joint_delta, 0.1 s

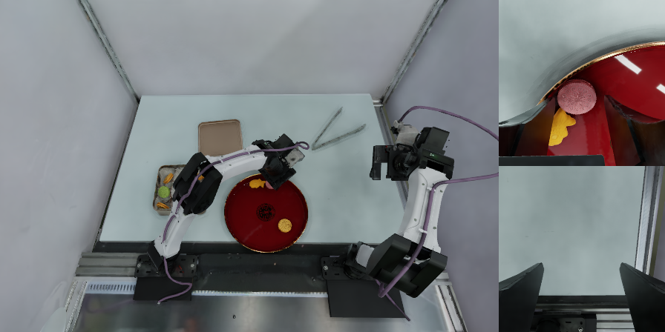R joints -28 69 67 -57 -15 -23, 254 -399 201, 56 0 -83, 1 -100 0, 85. L joints -49 129 100 -43 2 5, 312 -54 28, 19 -27 -94, -81 -59 1, 56. Camera -169 6 959, 51 3 -86, 2 -100 -2

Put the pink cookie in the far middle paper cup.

L499498484517492489499
